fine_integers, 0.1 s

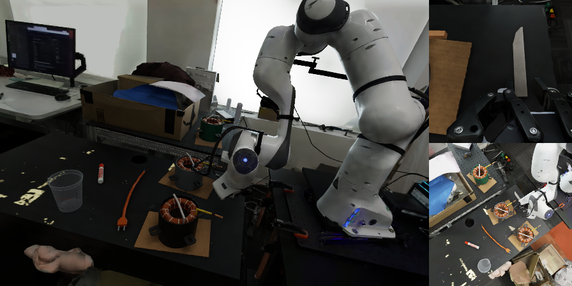R 339 -124 22, -2 -60 -80, -100 4 0, 35. Camera 406 577 572, 6 -90 -44, -98 -14 16
33938,-12416,2201,18068,-18822,6141,3494

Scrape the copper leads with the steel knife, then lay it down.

33182,-11974,2016,18187,-18763,6072,3821
